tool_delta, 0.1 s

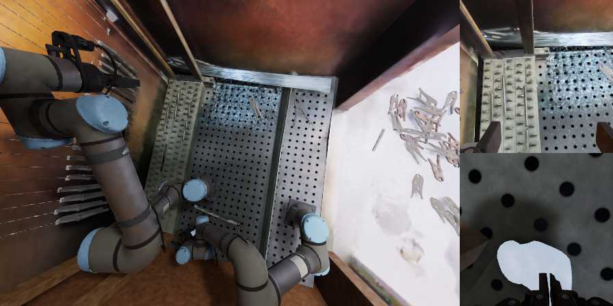R -386 1107 -474, -11 99 -6, 89 12 44, 6. L -421 447 314, 12 88 47, 97 0 -25, 88. Camera 1160, -13 99 11, 99 13 0

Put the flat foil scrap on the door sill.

R502513455498501501494
